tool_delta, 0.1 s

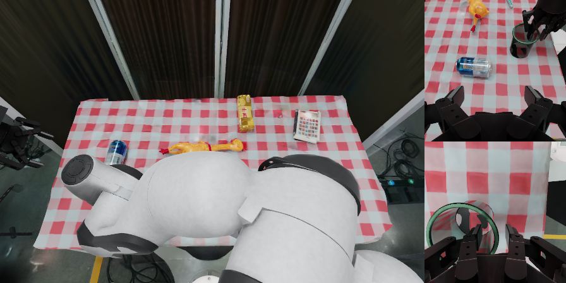R -274 782 190, 0 100 0, 1 0 -100, 34. L -500 647 328, 61 79 1, 1 0 -100, 85. Camera 867, 0 87 49, 100 0 0

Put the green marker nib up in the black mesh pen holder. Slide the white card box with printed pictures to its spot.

R501500476500500500504 L500500500500500500501
